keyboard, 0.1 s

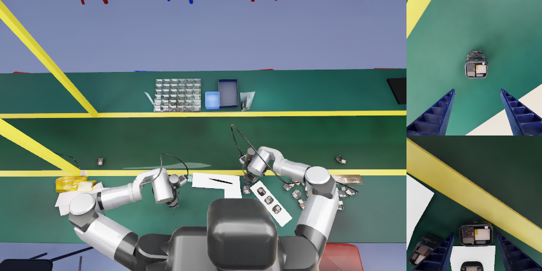R 249 1244 311, 0 100 0, 81 0 58, 60. L -187 1124 181, -1 100 0, 69 0 -72, 66. Camera 1259, -2 91 42, 100 2 0

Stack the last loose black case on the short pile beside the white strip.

R> x4 L> x1
